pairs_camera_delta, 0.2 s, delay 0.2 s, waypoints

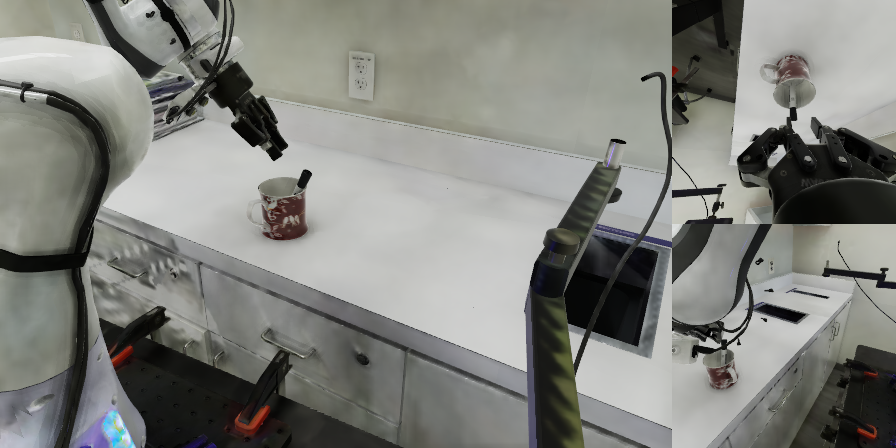R -108 -138 964, 57 75 33, 14 -49 86, 40. Camera 498, 0 -88 -47

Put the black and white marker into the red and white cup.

position x=-13 y=-21 z=-15 rotation rx=-1.3 ry=-0.4 rz=+0.6 grip=+48
